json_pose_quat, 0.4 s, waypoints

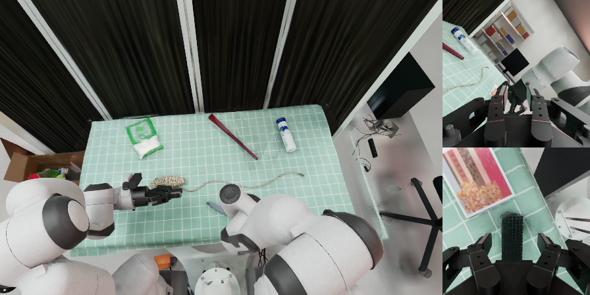R 258 -124 34, -5 -17 -98, -91 40 -3, 67. L 329 123 190, 6 -100 1, -64 -3 77, 30. Camera 51 -33 1179, 42 -2 -91, -4 -100 0
{"right": {"position": [0.258, -0.124, 0.034], "rotation": [0.067, 0.543, -0.835, 0.059], "gripper": 0.067}, "left": {"position": [0.329, 0.123, 0.190], "rotation": [0.661, 0.669, -0.219, 0.261], "gripper": 0.030}}

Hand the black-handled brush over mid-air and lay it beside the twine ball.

{"right": {"position": [0.264, -0.122, 0.027], "rotation": [0.072, 0.539, -0.838, 0.049]}, "left": {"position": [0.329, 0.122, 0.190], "rotation": [0.661, 0.668, -0.218, 0.264]}}
